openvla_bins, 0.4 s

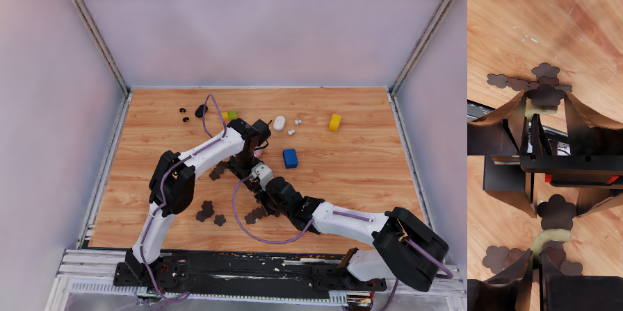R 88 139 967, -48 -17 86, 74 -60 30, 9. L 67 91 995, 8 55 83, 75 -59 32, 40. Camera 973, -5 -51 -86

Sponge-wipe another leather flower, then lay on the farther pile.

130 127 129 128 130 129 0 128 129 128 127 127 128 76
